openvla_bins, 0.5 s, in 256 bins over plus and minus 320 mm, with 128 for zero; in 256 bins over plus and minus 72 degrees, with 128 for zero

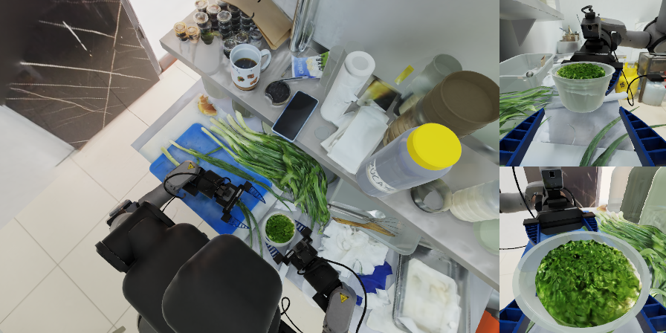R 99 223 880, -63 -61 48, 75 -63 20, 97. L 17 168 886, 83 54 -10, -55 80 -26, 101. Camera 1014, 0 -31 -95

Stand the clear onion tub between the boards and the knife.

130 131 137 127 128 128 140 121 122 127 128 125 122 255
